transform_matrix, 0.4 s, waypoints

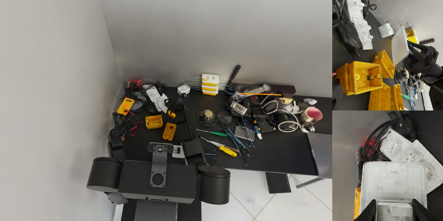R 572 6 142, 66 57 -50, -9 -59 -80, 39. L 417 190 162, 78 -58 -24, -7 -47 88, 99. Camera -173 -35 1221, 53 3 -85, 7 -100 1
right matrix: 0.750 -0.095 0.655 0.572 -0.571 -0.592 0.568 0.006 0.334 -0.800 -0.498 0.142; gripper: 0.039
left matrix: 0.624 -0.071 0.778 0.417 0.668 -0.468 -0.578 0.190 0.405 0.881 -0.245 0.162; gripper: 0.099

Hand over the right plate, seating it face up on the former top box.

right matrix: 0.751 -0.013 0.660 0.521 -0.639 -0.268 0.721 0.046 0.167 -0.963 -0.210 0.164; gripper: 0.026
left matrix: 0.689 -0.026 0.724 0.414 0.715 -0.136 -0.686 0.175 0.117 0.990 -0.075 0.171
